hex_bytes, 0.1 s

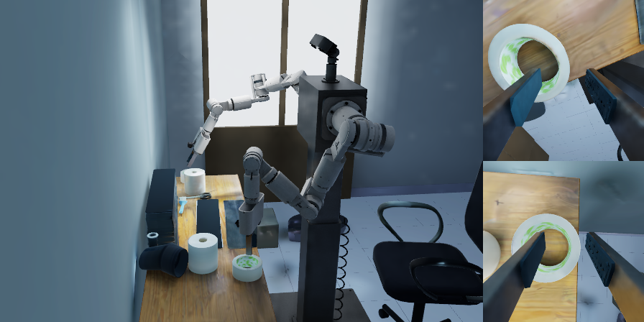R -272 836 2272, -48 88 -3, -14 -5 99, 45. L 35 849 1433, 0 100 0, 33 0 94, 48. Camera 928, 0 34 94, 100 0 0

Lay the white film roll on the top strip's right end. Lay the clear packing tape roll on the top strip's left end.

7FA83481C8198048318797FD805804801803807878
